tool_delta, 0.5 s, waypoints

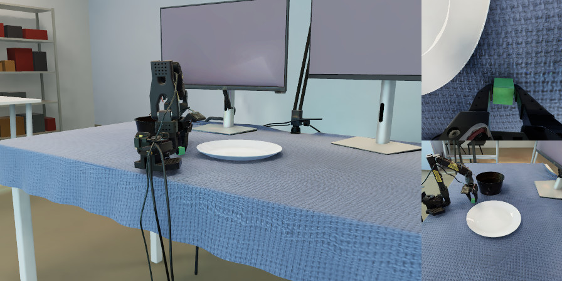R -84 222 1089, 3 100 2, -69 3 -73, 19. Camera 240, 0 18 98, 100 0 0

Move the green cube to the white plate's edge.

R500502499499501500520
